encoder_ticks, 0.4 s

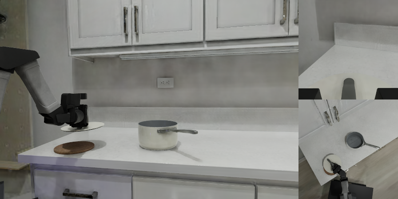R joints 22 103 40 57 -37 -5, 382 258 116, 52 85 -9, 85 -52 2, 19. Camera 87 -686 283, 60 80 -5, 80 -60 -1
2294,3225,2505,2692,1629,1990,19

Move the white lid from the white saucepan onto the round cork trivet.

2346,3304,2433,2836,1678,2011,0
